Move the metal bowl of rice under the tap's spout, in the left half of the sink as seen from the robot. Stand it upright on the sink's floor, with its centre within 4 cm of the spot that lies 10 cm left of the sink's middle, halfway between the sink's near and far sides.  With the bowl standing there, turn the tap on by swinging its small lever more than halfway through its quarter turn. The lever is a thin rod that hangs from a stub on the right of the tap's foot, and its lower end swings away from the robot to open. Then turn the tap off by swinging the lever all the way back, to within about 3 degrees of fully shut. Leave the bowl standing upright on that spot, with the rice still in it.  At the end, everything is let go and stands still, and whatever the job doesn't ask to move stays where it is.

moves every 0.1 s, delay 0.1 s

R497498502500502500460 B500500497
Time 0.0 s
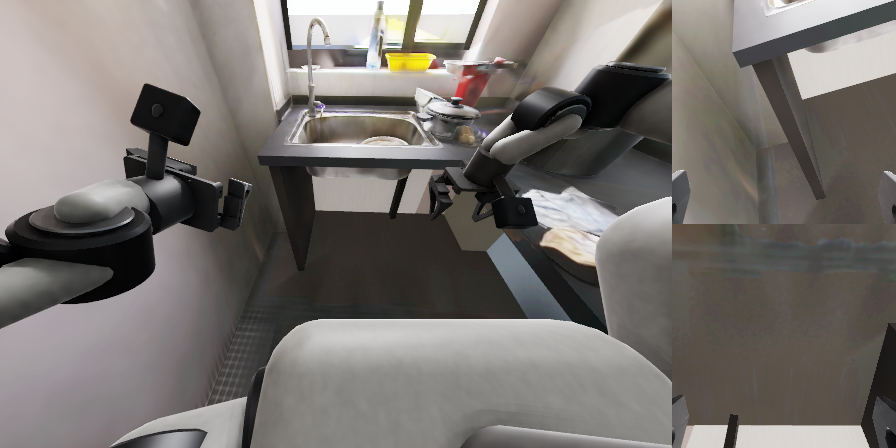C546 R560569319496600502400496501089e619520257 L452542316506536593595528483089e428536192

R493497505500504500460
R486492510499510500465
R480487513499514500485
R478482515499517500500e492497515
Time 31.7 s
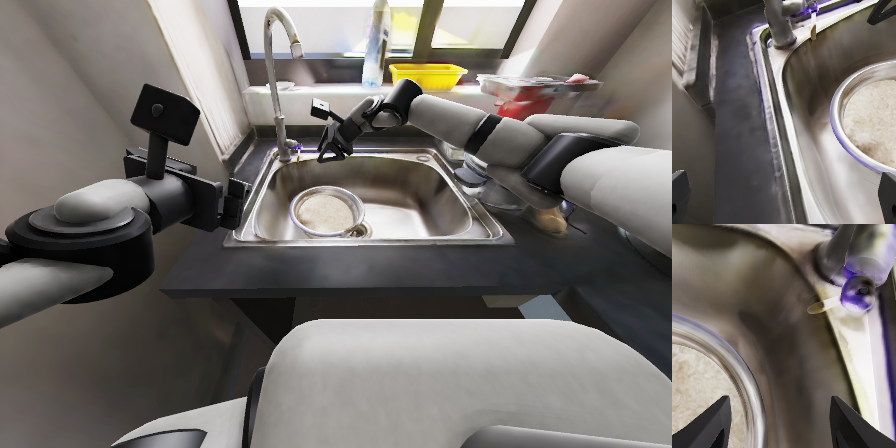C546 R491565383427567513498479598047e583533306 L458544317506536593595528484089e435538193

R492497512493510505500
R488493517490514508500
R488492516491514508500
R488494510492512507500
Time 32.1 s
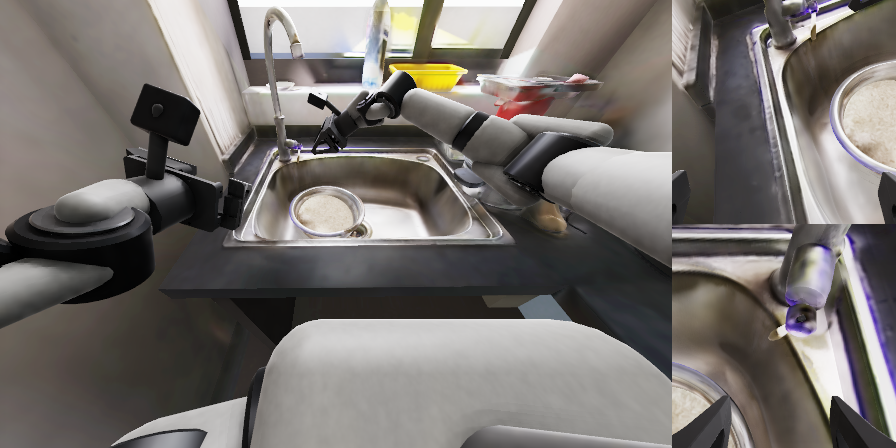C546 R488561388423562518514488598047e578534308 L458544317506536593595528484089e435538193

R493498507493509504500
R498501505495506502500
R501504503497504501500
R501505503498502500500
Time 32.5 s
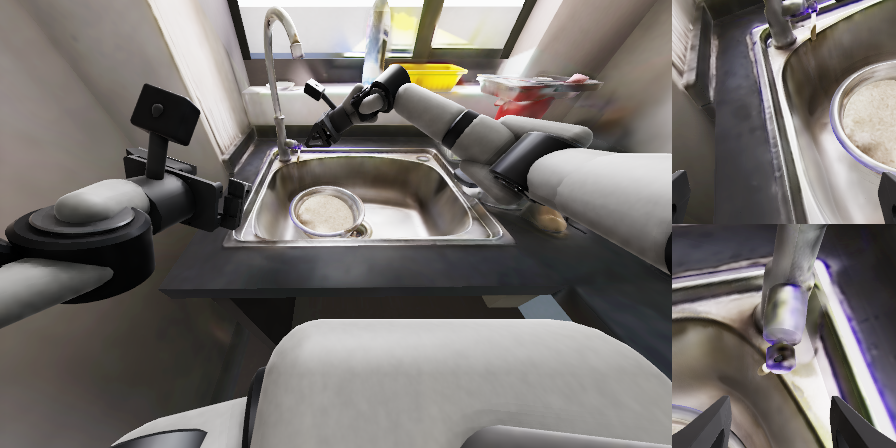C546 R484558390421558522523496597047e575535309 L458544317506536593595528484089e435538193

R502507501
R502506501
R502506501
R502506500
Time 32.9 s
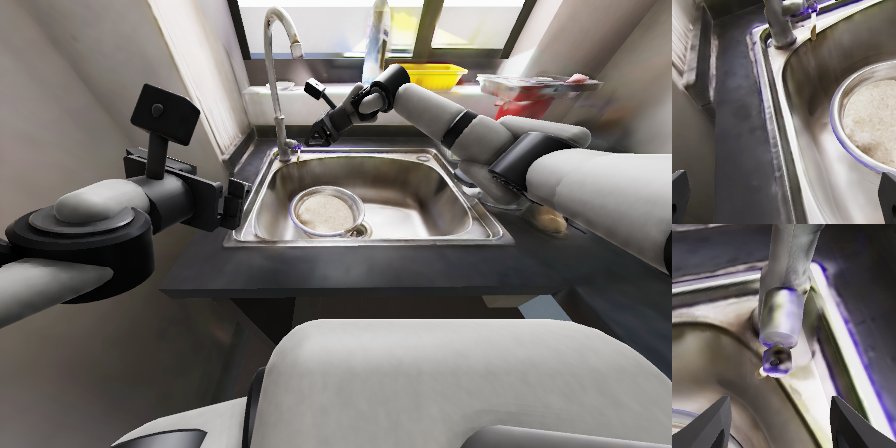C546 R484558390421557522524496597047e574535309 L458544317506536593595528484089e435538193

R501505500
R501504500
R501503501
hold
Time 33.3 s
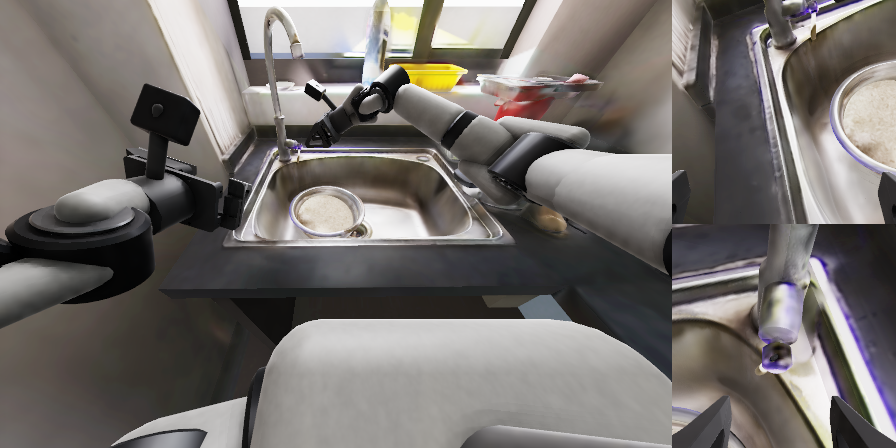C546 R484559390421558522525497597047e574535309 L458544317506536593595528484089e435538193

hold
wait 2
R498501500500501500493
R496502500500501500493
R492503500
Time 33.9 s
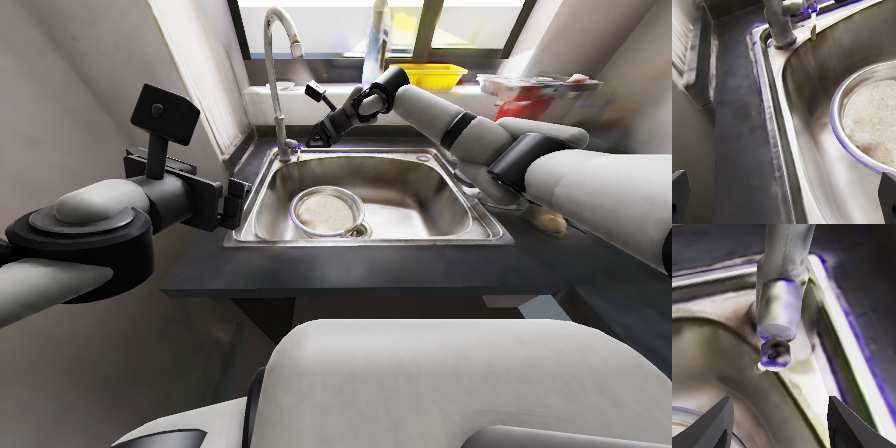C546 R484559390422558522525498597042e574535309 L458544317506536593595528484089e435538193

R491504501
R491505502
R495503501
R495502501
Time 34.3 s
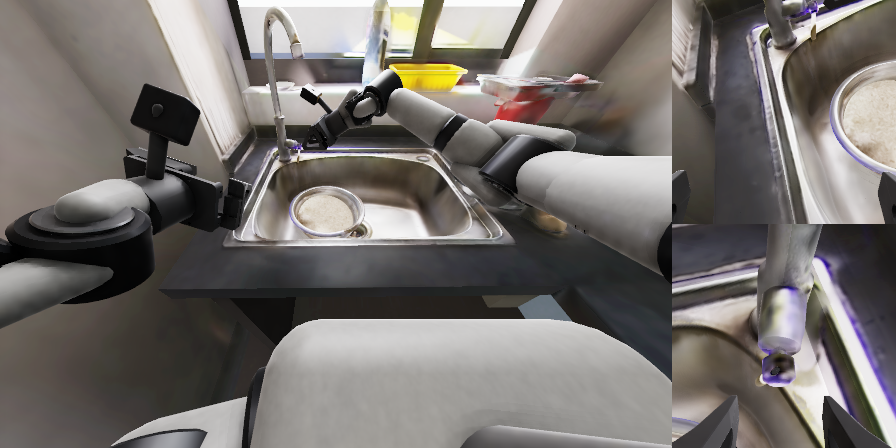C546 R482561391422558522526498597040e572536310 L458544317506536593595528484089e435538193

R494503501
R493504501
R493503501
R494502502
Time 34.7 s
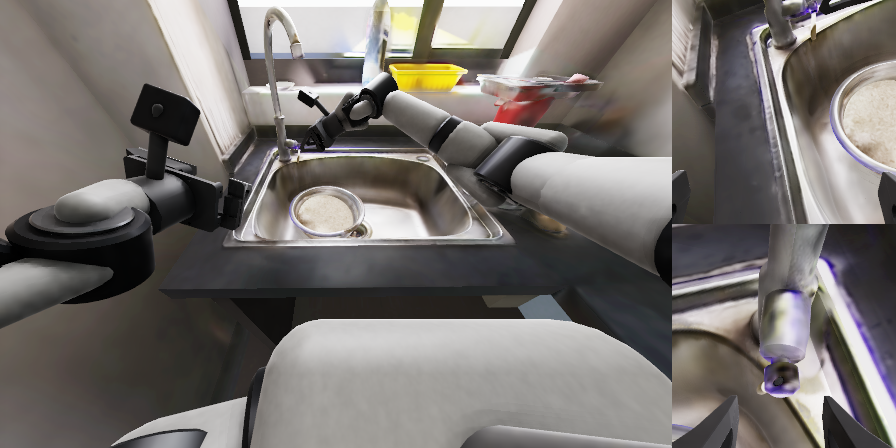C546 R480562391422559522526499597040e570536310 L458544317506536593595528484089e435538193

R494502502
R494502501
R494502501
R495502502
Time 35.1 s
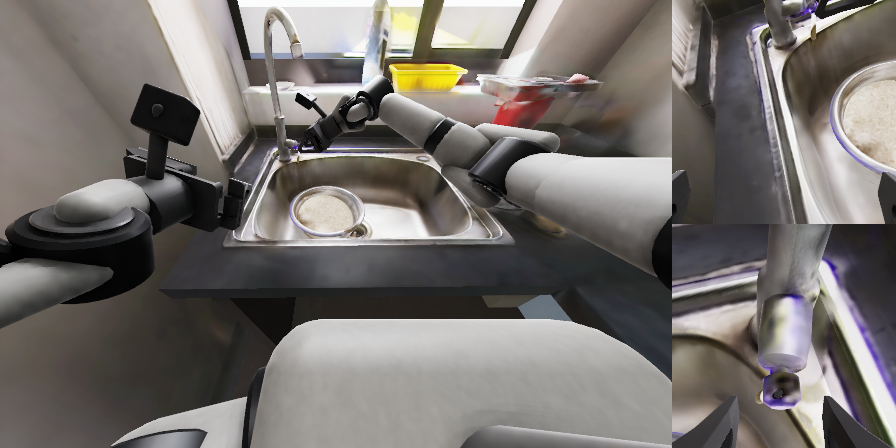C546 R478564391422559522526499597040e568537310 L458544317506536593595528484089e435538193

R495501502
R495502502
R494501501
R494501501
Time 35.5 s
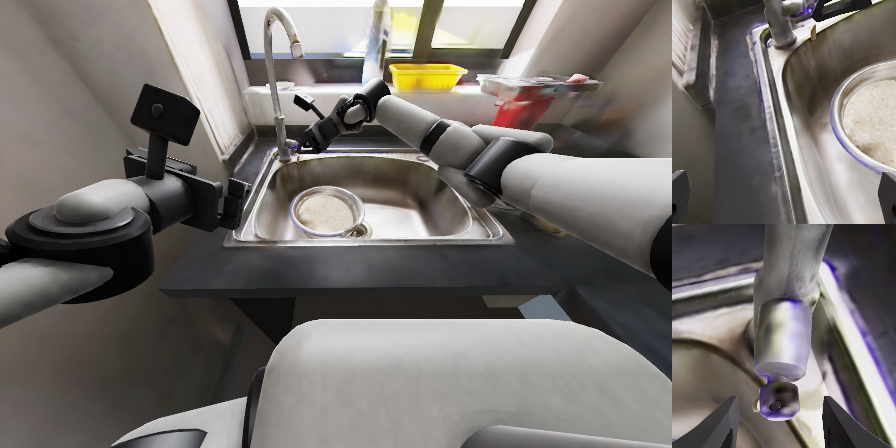C546 R477565392422559522526499597040e567537311 L458544317506536593595528484089e435538193

R495501501
R496501501
R497500501
R498499501
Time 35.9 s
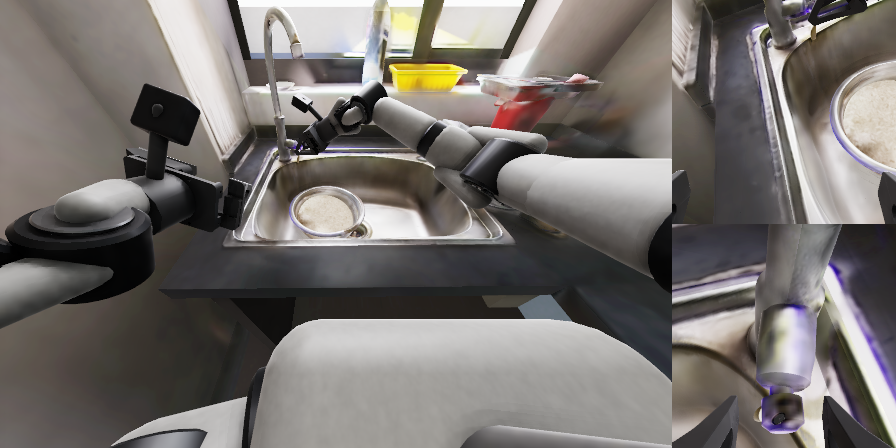C546 R475566392422559522526499597040e566537311 L458544317506536593595528484089e435538193

R499499501502501500469
R499499501502501501469
R498499499501500501482
R498498500501499500492
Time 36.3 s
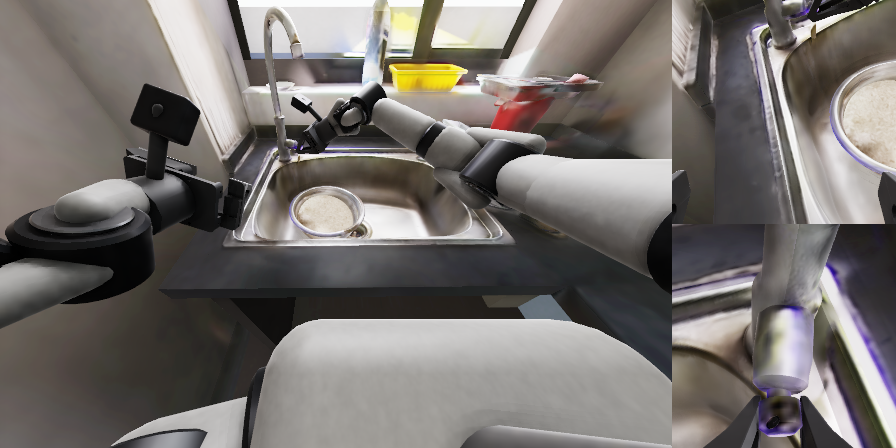C546 R475566392422559523527498596018e565538311 L458544317506536593595528484089e435538193

R499498500501499500492
R499498500501500501492
R499499500503499500490
R499498500506499499490
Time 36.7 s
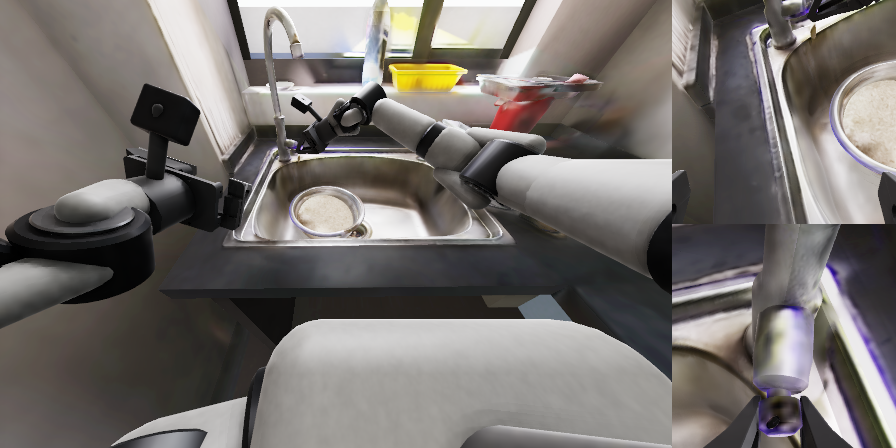C546 R475566392422558523527497596018e566538311 L458544317506536593595528484089e435538193

R500499500512499497490
R500499501517498496490
R500499500518498496490
R501499501518498497490
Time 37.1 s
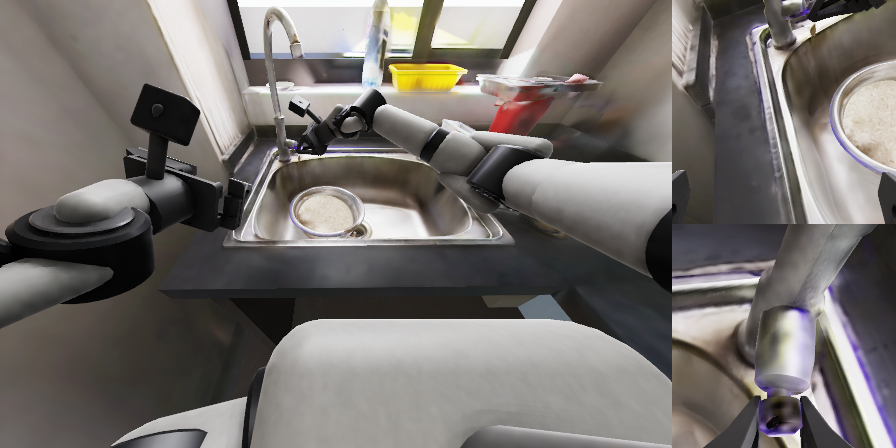C546 R475566393424556534524475594018e570539310 L458544317506536593595528484089e435538193

R500499500518498497490
R500499500519498496490
R500499500518498496490
R500499499518498496490
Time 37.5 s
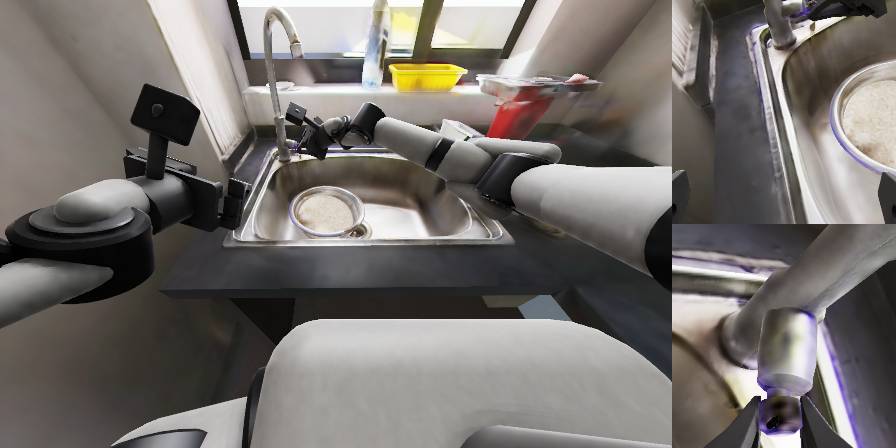C546 R475565393426550545520453586018e573541309 L458544317506536593595528484089e435538193

R499499499518498496490
R498499498518497497490
R499499498518497497490
R498500497518497496490
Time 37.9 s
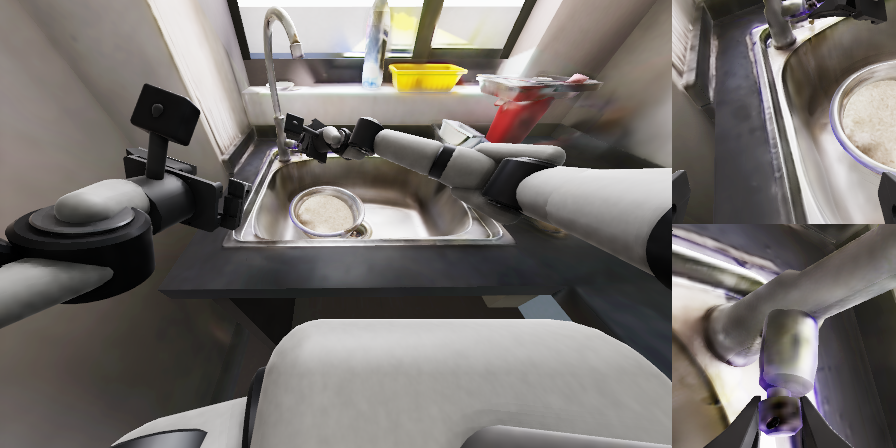C546 R475565394428541555515431571018e576542308 L458544317506536593595528484089e435538193

R498499497517497496490
R497500496517497496490
R497500496513497497490
R496500495509497498490
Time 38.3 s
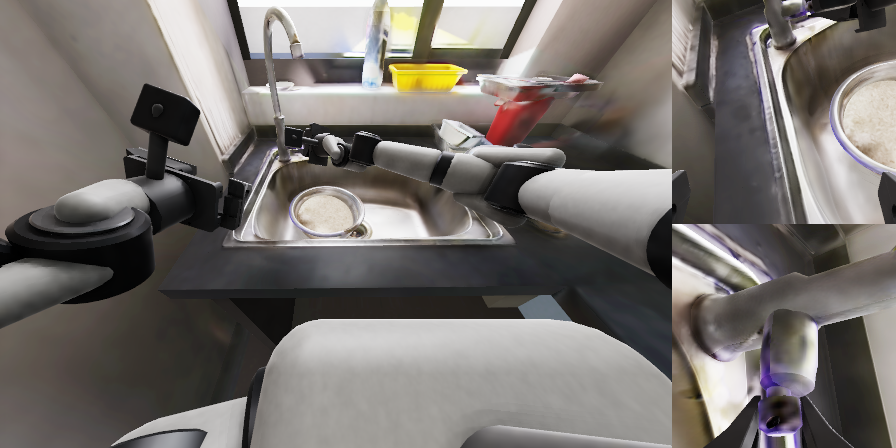C546 R476564395429531563510416553018e576542308 L458544317506536593595528484089e435538193

R496500495505498499490
R496501495
R496501495
R496501495
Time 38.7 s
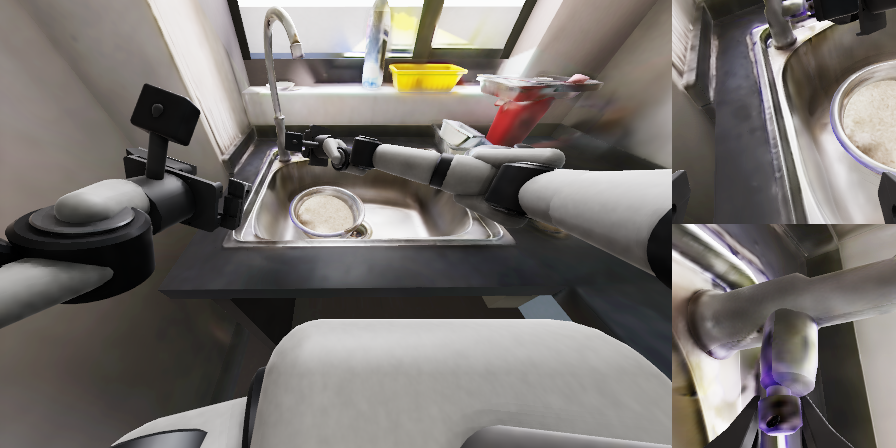C546 R476564395429528564508412548018e577542308 L458544317506536593595528484089e435538193

R497501495
R497502496
R496502495
R497501495
R497502495497499501490
R496502495494499501490
R496501495488499503490
R497502495483500503490
R498502496482501504490
R498501496482501504490
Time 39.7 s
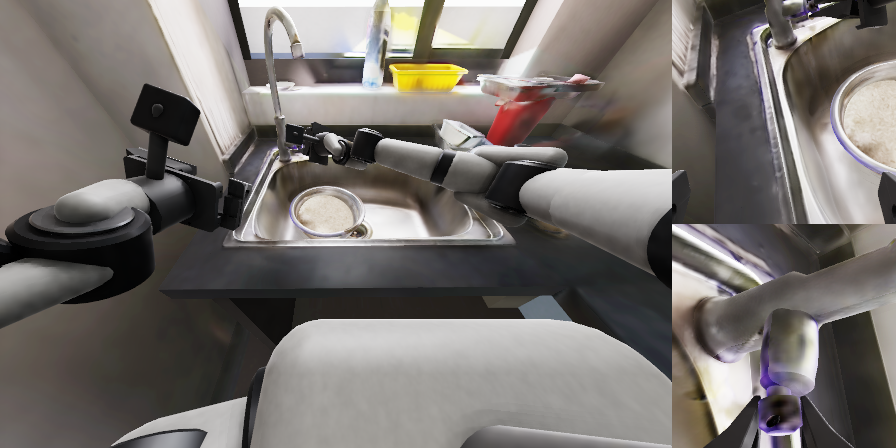C546 R476565394428536559512422562018e577542308 L458544317506536593595528484089e435538193

R498501496481501504490
R498502496481501504490
R498502496481501504490
R498501496481501504490
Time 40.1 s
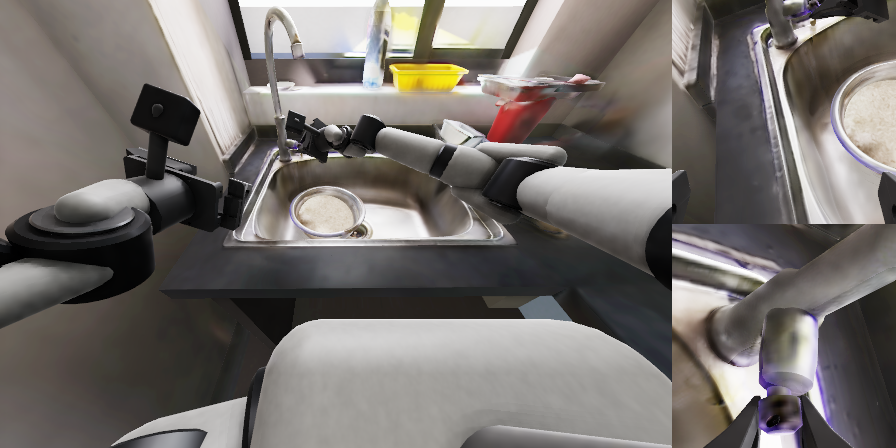C546 R476565394427546551518441579018e575542308 L458544317506536593595528484089e435538193

R498501497481501504490
R498502497481502504490
R497501497481502503490
R498501497481502503490
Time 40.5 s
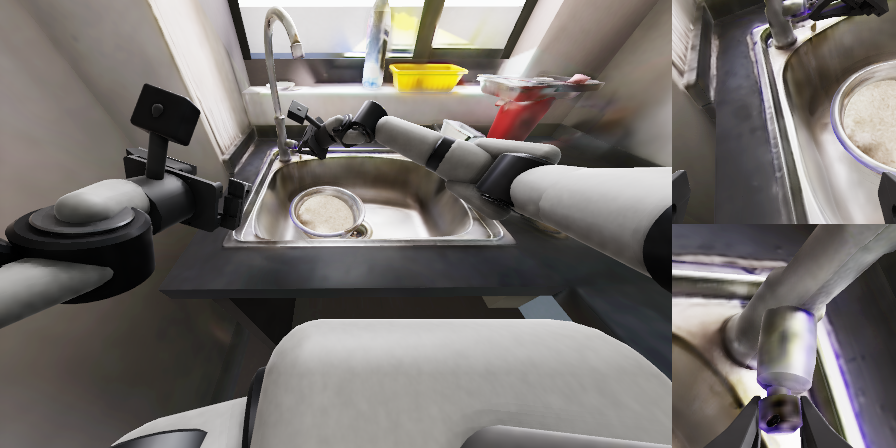C546 R476566393425553539522465591018e572541309 L459544317506536593595528484089e435538193

R498500498482501503490
R500500498482502504490
R500500499482502504490
R500500499481502504490
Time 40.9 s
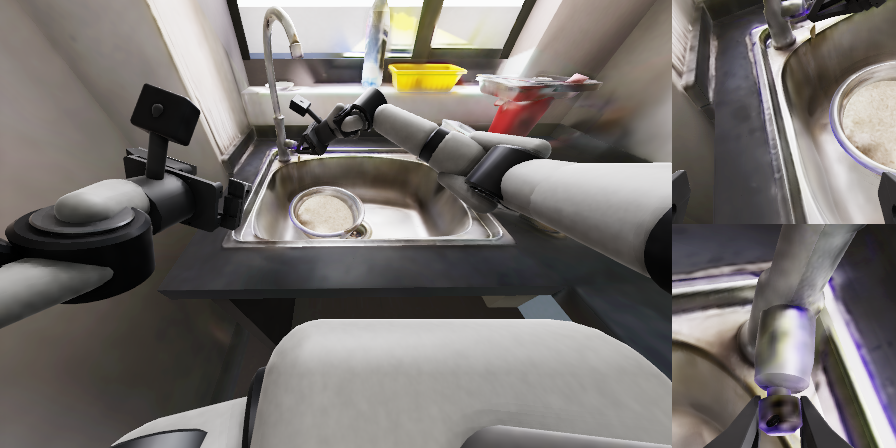C546 R475566392422557526525490596018e567539310 L458544317506536593595528484089e435538193

R500500500481502503490
R500500500482503503490
R500499500487503502490
R501500501491502501490
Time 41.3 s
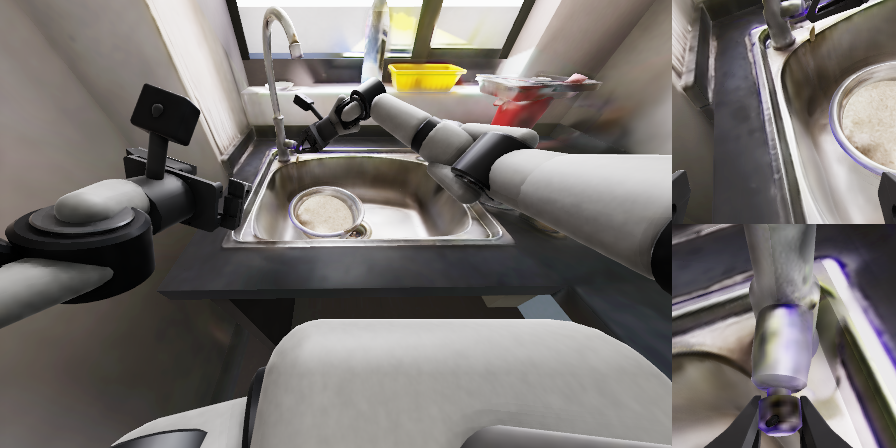C546 R475566391419558512527517595018e561535311 L459544317506536593595528484089e435538193

R502500502496502501490
R502499502
R503499503
R502499503
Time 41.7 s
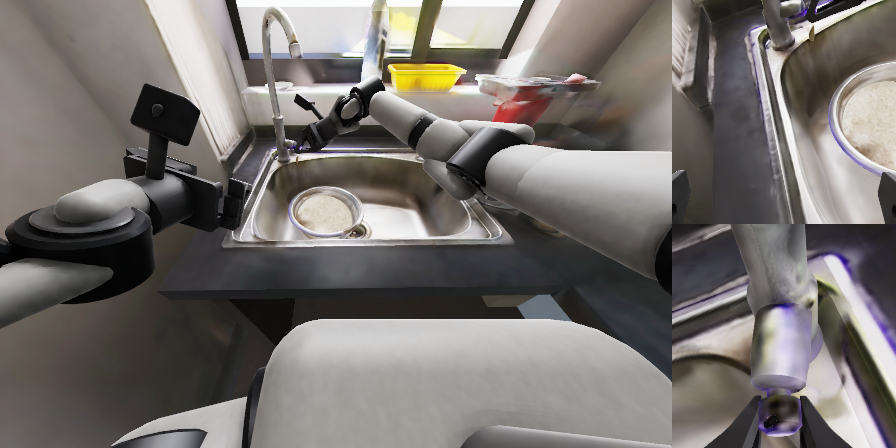C546 R474566391419558510527521594018e559534311 L458544317506536593595528484089e435538193

R502499503
R502499503
R503499503
R503499503
R502499503497501500490
R501499502494502501490
R502499502493502501490
R502499502493502501490
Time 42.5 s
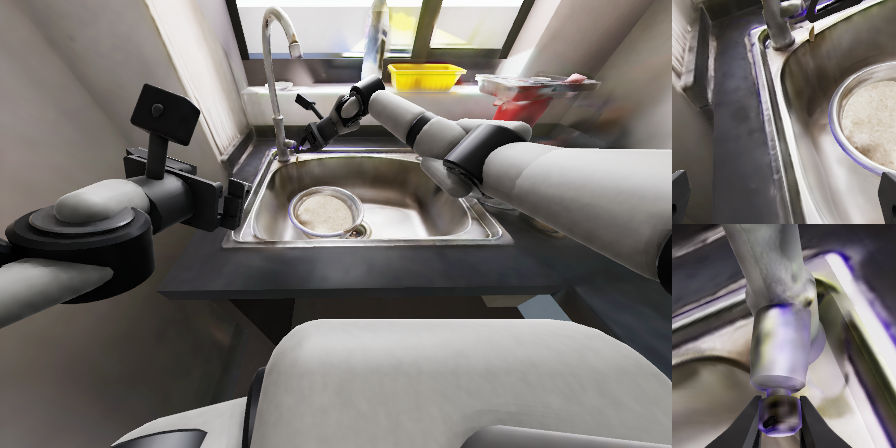C546 R474566391418557507527527592017e557533311 L458544317506536593595528484089e435538193

R502499503496501500490
R502499503
R503500503
R503500503
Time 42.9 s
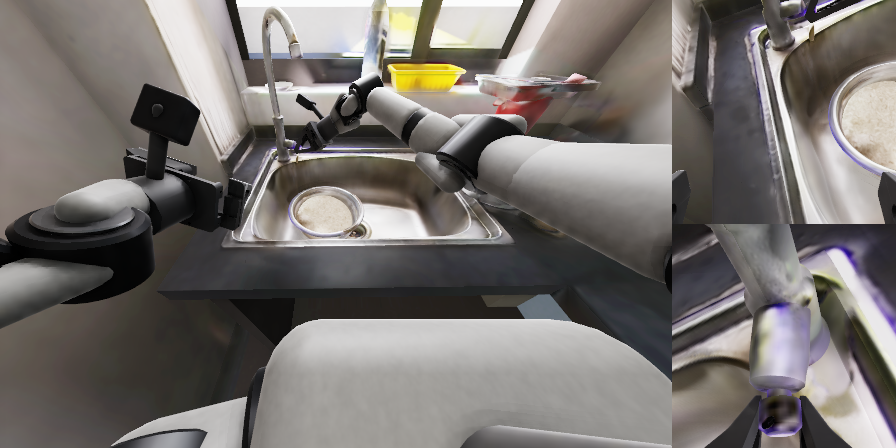C546 R474566391418557504527532591017e554531311 L458544317506536593595528484089e435538193

R503500503
R502499502
R502499502
R502500503
R501500502
R502500502
R503500503500501500540
R502500502500501499540
R501500502500501500534
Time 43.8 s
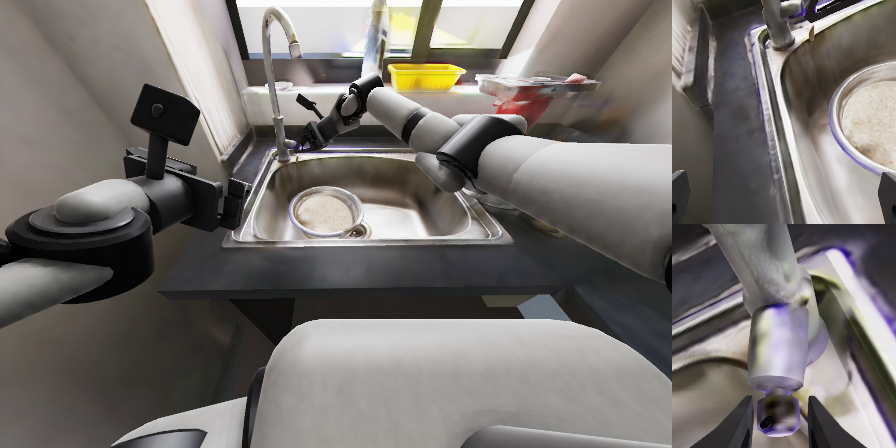C546 R475566391418557505528532591036e554531311 L458544317506536593595528484089e435538193

R501499501500501500514
hold
hold
R499499498
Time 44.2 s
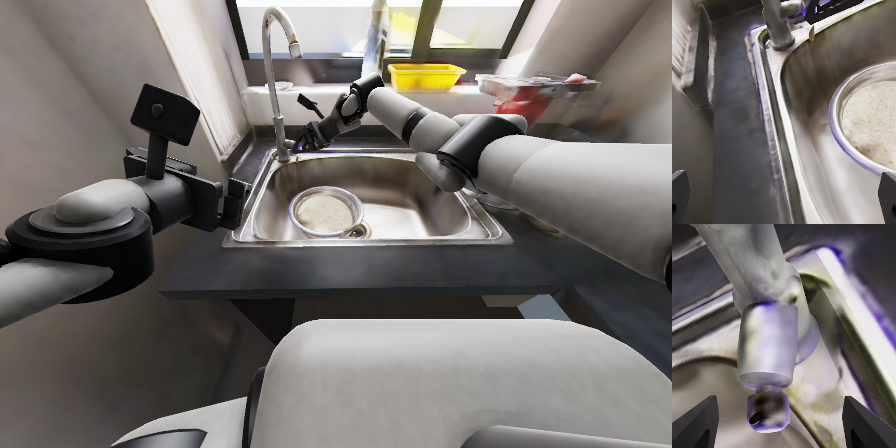C546 R475566392418557506529531590059e554531311 L458544317506536593595528484089e435538193

R499499499
R501499499
R504500500
R507497499
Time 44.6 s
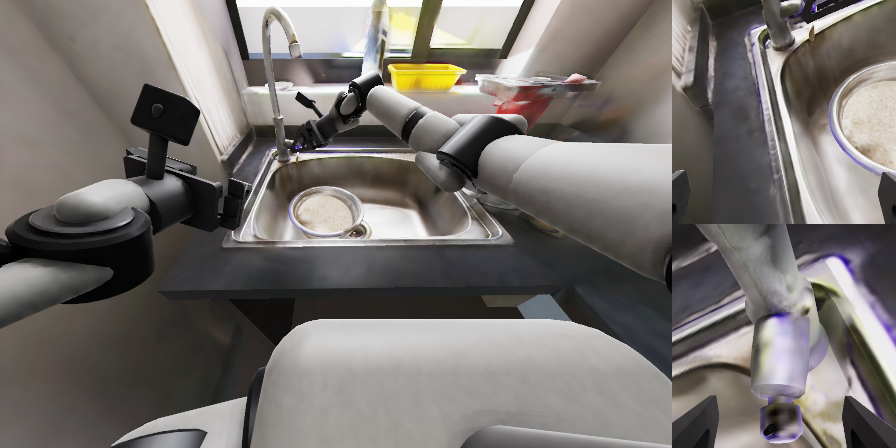C546 R474565391418556506528531591059e554531311 L458544317506536593595528484089e435538193

R510495499
R515491499
R518489499
R521483497
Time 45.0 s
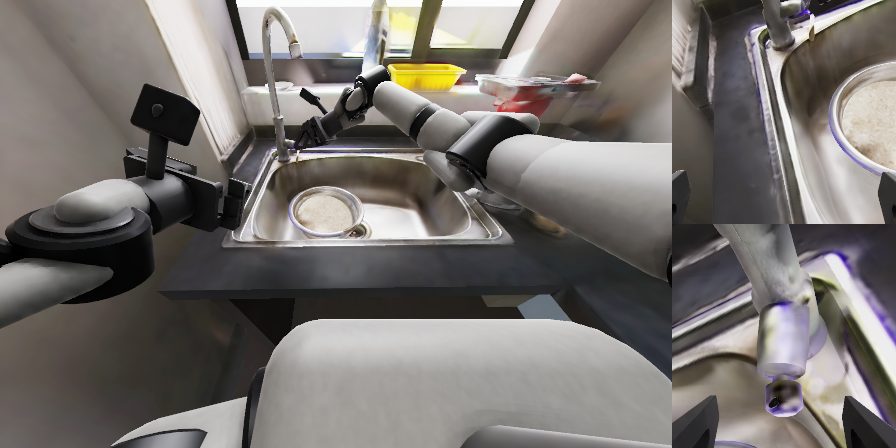C546 R478562391417556505528532591059e558530311 L458544317506536593595528484089e435538193

R522480496
R523476495
R523475493
R516480493
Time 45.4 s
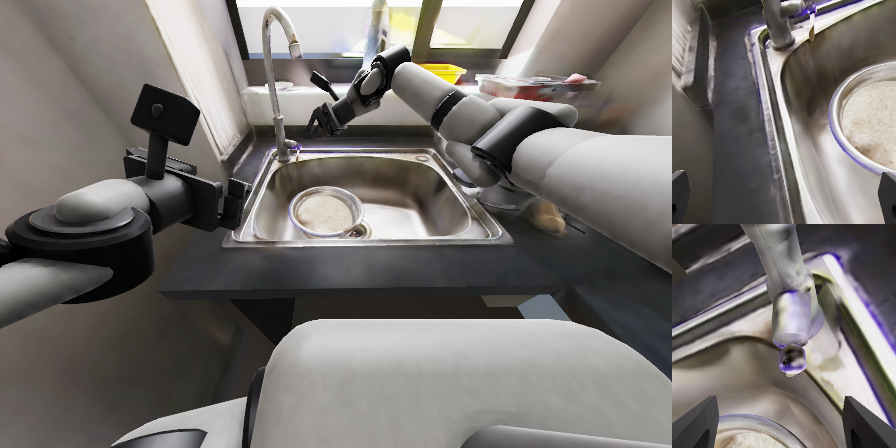C546 R486553389418556506528532591059e565528310 L458544317506536593595528484089e435538193

R511487495
R505495497
R501498498
hold
